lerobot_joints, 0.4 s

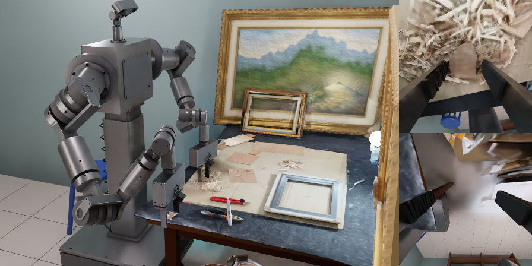R joints 131 -47 -85 -101 37 144 15, 417 -535 125, 1 0 -100, -1 -100 0, 96. L joints 43 110 -32 -59 -28 107 -62, 351 -5 18, 0 0 -100, -27 -96 0, 52. Camera 935 -1679 884, -32 88 -34, 94 34 0
{"right_j1.pos": 130.6, "right_j2.pos": -46.9, "right_j3.pos": -84.8, "right_j4.pos": -101.4, "right_j5.pos": 36.7, "right_j6.pos": 143.8, "right_j7.pos": 14.8, "right_grip.pos": 100, "left_j1.pos": 43.0, "left_j2.pos": 110.3, "left_j3.pos": -32.4, "left_j4.pos": -58.9, "left_j5.pos": -28.4, "left_j6.pos": 107.4, "left_j7.pos": -61.5, "left_grip.pos": 54}

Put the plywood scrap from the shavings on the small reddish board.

{"right_j1.pos": 130.6, "right_j2.pos": -46.9, "right_j3.pos": -84.8, "right_j4.pos": -101.4, "right_j5.pos": 36.7, "right_j6.pos": 143.8, "right_j7.pos": 14.8, "right_grip.pos": 100, "left_j1.pos": 42.7, "left_j2.pos": 109.5, "left_j3.pos": -31.5, "left_j4.pos": -59.4, "left_j5.pos": -29.6, "left_j6.pos": 107.1, "left_j7.pos": -62.1, "left_grip.pos": 40}
